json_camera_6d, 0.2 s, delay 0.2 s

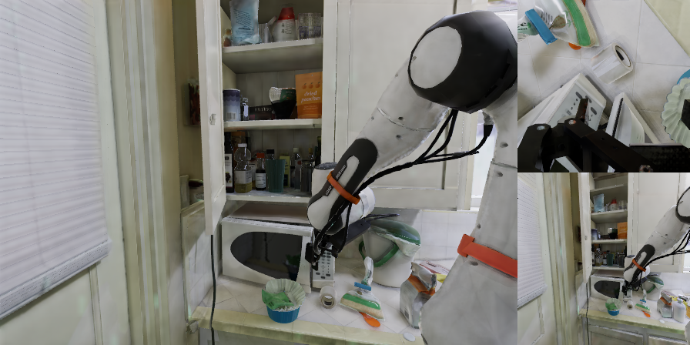R 217 296 822, 9 92 39, -83 28 -48, 85. Camera 561, 0 -99 -11
{"arm": {"position": [0.217, 0.296, 0.822], "rotation": [0.555, 0.278, -0.784, -0.827, 0.284, -0.485], "gripper": 0.085}}

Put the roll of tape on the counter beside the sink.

{"arm": {"position": [0.242, 0.336, 0.872], "rotation": [0.563, 0.278, -0.779, -0.818, 0.327, -0.474], "gripper": 0.085}}
